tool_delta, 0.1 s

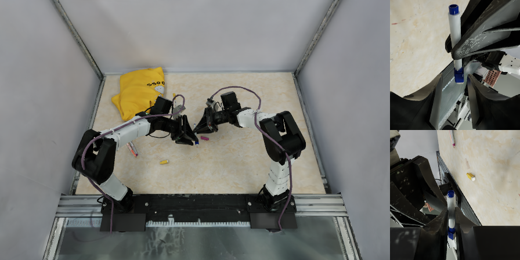R -21 834 460, -93 37 -3, 37 93 -2, 8. L -35 828 410, 81 59 2, 59 -81 3, 32. Camera 961, -3 87 48, 100 3 0

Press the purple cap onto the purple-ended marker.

R506480493500502497492 L492491457504499498501
